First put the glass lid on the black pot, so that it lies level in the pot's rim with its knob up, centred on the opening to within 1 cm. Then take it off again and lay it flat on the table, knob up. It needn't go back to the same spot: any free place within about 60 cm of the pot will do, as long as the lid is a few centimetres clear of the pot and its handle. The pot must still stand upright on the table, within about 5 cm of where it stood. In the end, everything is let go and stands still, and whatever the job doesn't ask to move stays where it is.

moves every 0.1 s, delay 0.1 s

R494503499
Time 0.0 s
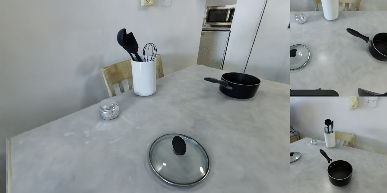C530 R597529325452566558576499565074

R488505497
R472514493502501502500
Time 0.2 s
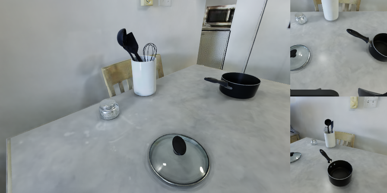C530 R595529325451565558576499565074

R460525489502502502500
R450543482501504501500
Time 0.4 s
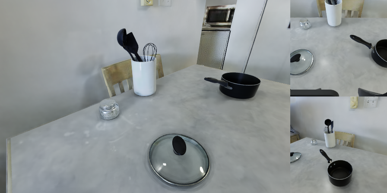C530 R586525324444556561574499568074

R449561479499507499500
R447566478501508499500
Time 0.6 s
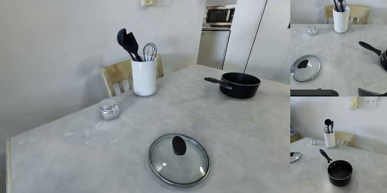C530 R575531320442553561573501569074

R450565479503510500500
R452565480504510500500
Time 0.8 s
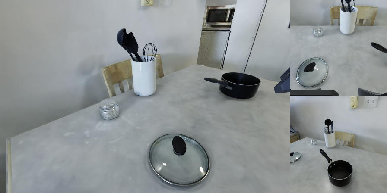C530 R563537315439548564573502568074

R454566481505511500500
R455567484505510499500
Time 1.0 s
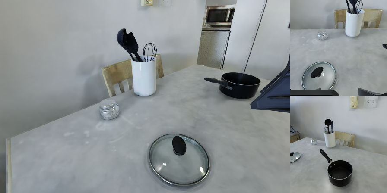C530 R551544311438542567574503567074

R456569486505510498500
R460564492505509497500
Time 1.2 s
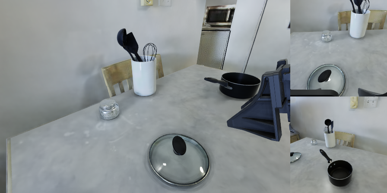C530 R540557307440539570576501565074

R459553497505508499500
R465537505504506500500
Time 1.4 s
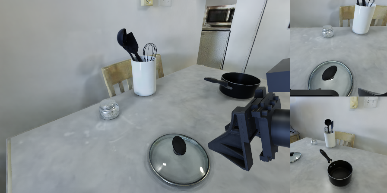C530 R534564306441537572577500563074

R472530510502505500500
R483524511501504498500
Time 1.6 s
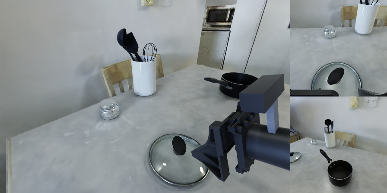C530 R528567306442535573578500562074

R490521510500502498500
R497517507500502498500
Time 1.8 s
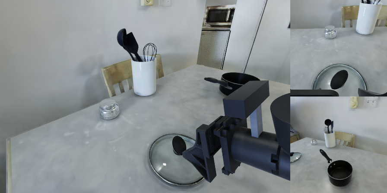C530 R525569307442535574579500562074

R501515506500502497500
R503515505500502497500
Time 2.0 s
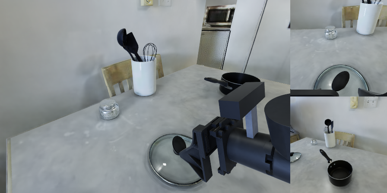C530 R524569307442534574579501562074

R504515505500502497500
R504516505499502496500
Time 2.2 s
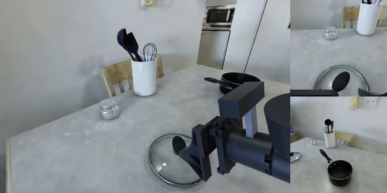C530 R524568308442534574579501562074

R505517505499501496500
R504514504499501496500
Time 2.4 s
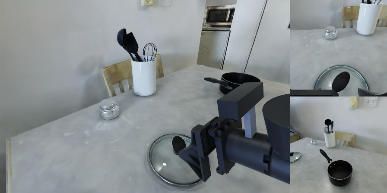C530 R524570308443535574579500561074

R504509502
R502505500
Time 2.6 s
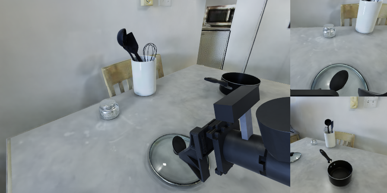C530 R525572309444536574579499561074

hold
hold
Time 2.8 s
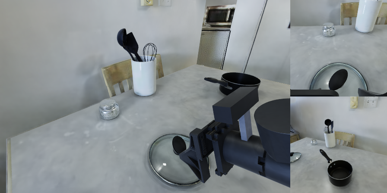C530 R525572309444536574579498561074

hold
R497502503
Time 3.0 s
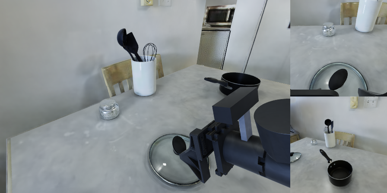C530 R525572309444536574579498561074

R493504507
R487508515
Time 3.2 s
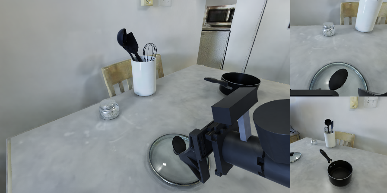C530 R524573309444536575580498560074

R483511521
R483512521
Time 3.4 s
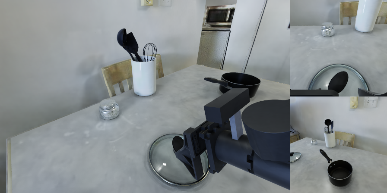C530 R521575314446536576581499558074

R484512517
R487510511501497500500
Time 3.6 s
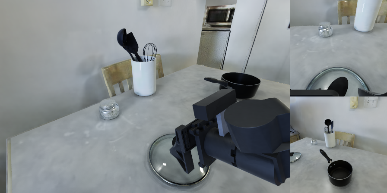C530 R520578318447537576582499558074

R488508507501496500500
R491505503501496500500
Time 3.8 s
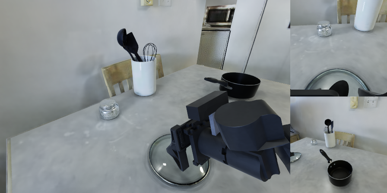C530 R519580319446537576581499558074

R492503502500496500500
R493499501501497500500
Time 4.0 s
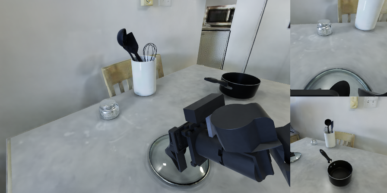C530 R518581319446537576581498558074

R494498500501497501500
R495498500501497500500
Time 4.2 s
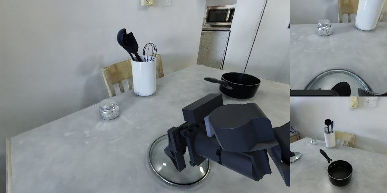C530 R518581319446537576581499558074

R496499499
R496499499
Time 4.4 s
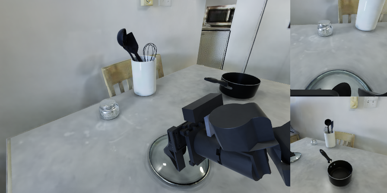C530 R517581320446536576581499558074

R497499499
R497499499
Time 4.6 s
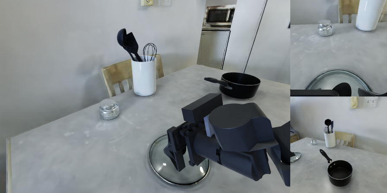C530 R517581319445537575580498559074

R498499500
hold
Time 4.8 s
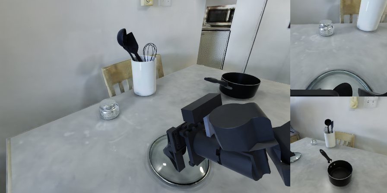C530 R517580319444536575580498560074

hold
R499499500500500500460
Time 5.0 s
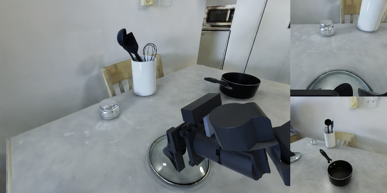C530 R517580319444536575580498561066

R500500500500500500460
R500500500500500501460
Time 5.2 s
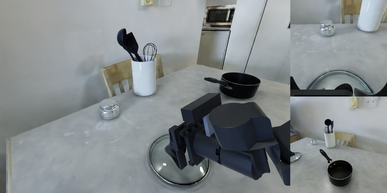C530 R516580319444536574579498561045

R501500500500501500460
R501500500500501500460
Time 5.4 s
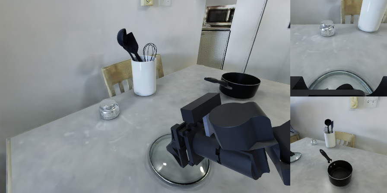C530 R516580319444536574579498561045

R501500500500501500460
R500494500
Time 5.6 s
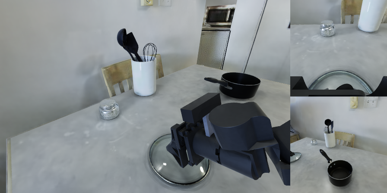C530 R516580319444536574579498561045

R499488501501501501490
R497471502502501502490
R495454503503501503490
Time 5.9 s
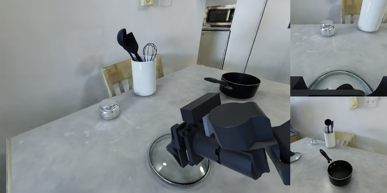C530 R516580319444537574579498561045

R504436509502502503490
R512419516502503504490
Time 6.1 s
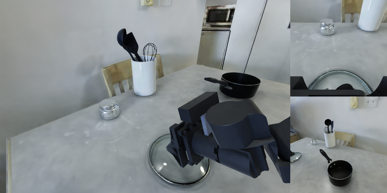C530 R519579319447542574579493561045

R520409525502504507490
R522403533503504511490
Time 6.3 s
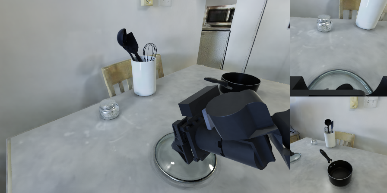C530 R522575322450544574580492560045

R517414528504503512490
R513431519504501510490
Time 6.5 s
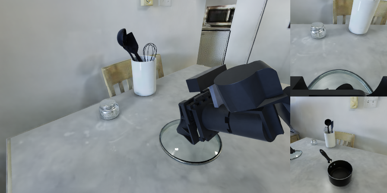C530 R526561330450540577583496555022

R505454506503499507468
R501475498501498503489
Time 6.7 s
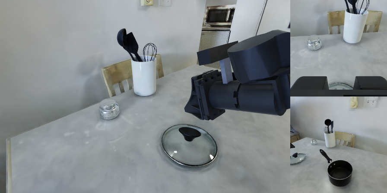C530 R527556331450537578584498555000

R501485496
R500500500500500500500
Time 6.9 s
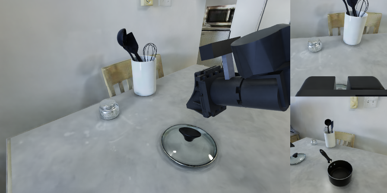C530 R527556331449538577583498556000

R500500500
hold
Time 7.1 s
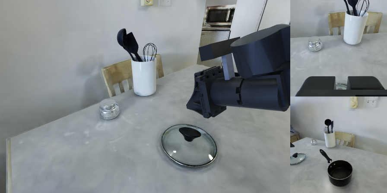C530 R527556331449538577583498556000

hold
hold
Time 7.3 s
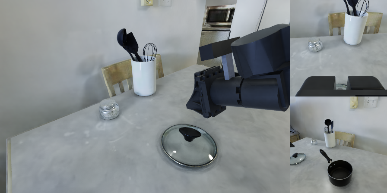C530 R527556331449538577583498556000

hold
R505504497500497500540
R509508494500493500540
R519519489499483498540
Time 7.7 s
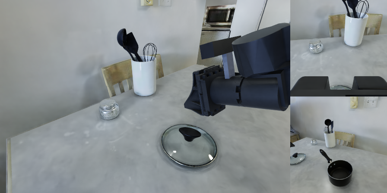C530 R526556331447535577582499557031

R527523484499474497540
R527516481500467499526
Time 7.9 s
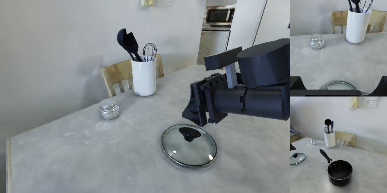C530 R531564330441538571577499564061

R523511478500462500512
R517512475500463500500
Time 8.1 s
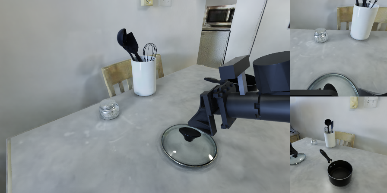C530 R536567330431537562567500575075

R514516473500466500500
R506513476500475500500
